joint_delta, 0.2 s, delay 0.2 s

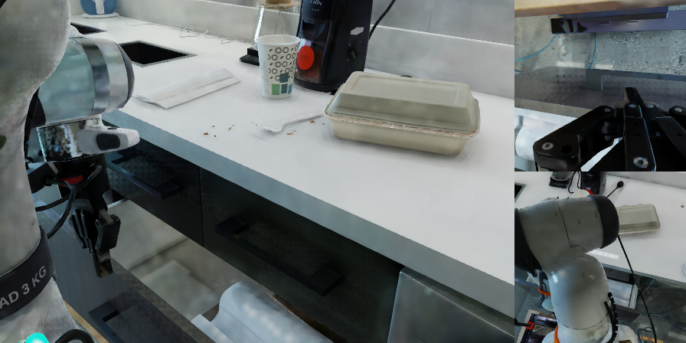R joints 18 24 17 -159 -53 156 90, 185 159 -140, -11 -33 -94, 2 94 -33, 0. Camera -73 -385 309, 66 60 -46, 67 -74 0

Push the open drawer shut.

R601677388614355554645501
